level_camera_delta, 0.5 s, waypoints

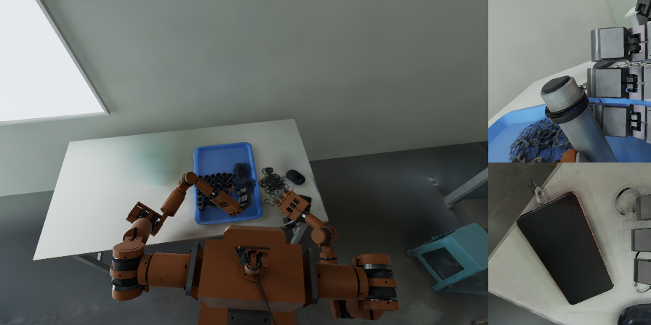R 265 1355 554, 46 87 -16, -22 -7 -97, 86, tips -130 -42 141, -189 -136 123, -167 -168 125, -141 -194 112. L -49 1333 711, 23 10 97, 96 -20 -21, 26, tips -135 63 125, -126 99 122, -98 121 122, -74 144 110. Camera 1399, 0 83 56, 100 0 0

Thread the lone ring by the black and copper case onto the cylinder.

R494500494500508500499t500499499i500500500m500500500r500500500 L500502499500500500499t500499501i500500500
